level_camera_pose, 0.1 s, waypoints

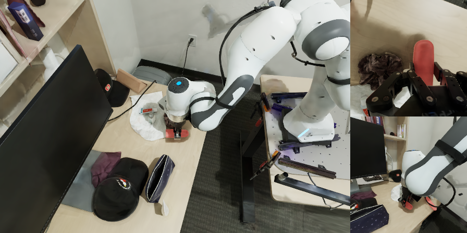R 5 938 482, -1 100 0, 0 0 -100, 41. Camera 978, 0 85 52, 100 0 0
R501734371499600500500500400041

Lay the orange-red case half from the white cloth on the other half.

R512720382500600500482500402000
